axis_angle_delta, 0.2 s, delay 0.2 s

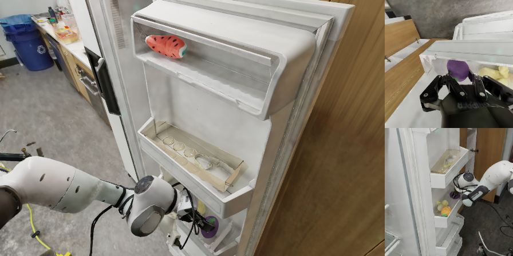R 723 -127 66, 45 -36 -81, 10 93 -36, 52. Camera 438 -421 915, 47 60 -65, 77 -64 -3

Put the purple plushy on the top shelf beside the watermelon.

position: -0.9 -0.4 1.2; rotation: 0.53 -0.68 -0.50 2.2; gripper: 1.2
